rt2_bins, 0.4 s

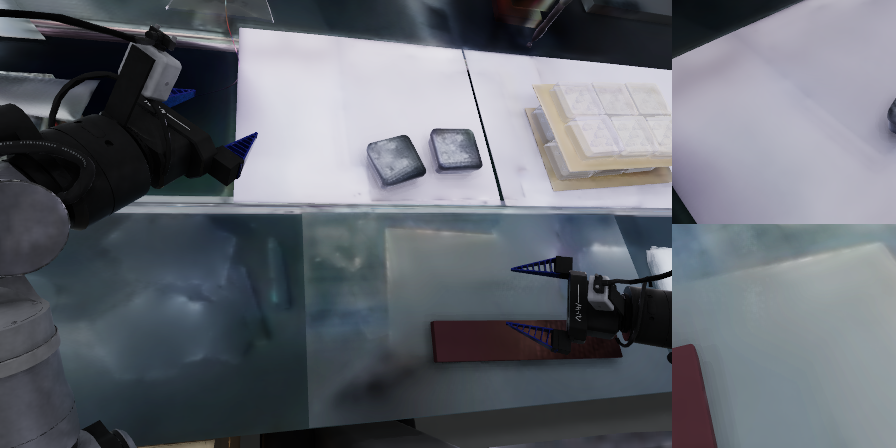R 237 -238 99, 29 80 -52, 94 -35 0, 103. L 461 270 286, 73 -56 -39, -61 -80 0, 103. Camera 144 204 696, 36 -18 -92, -6 -98 17

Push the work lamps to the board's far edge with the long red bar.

0 97 109 128 122 130 160 0 131 120 137 124 123 114 0
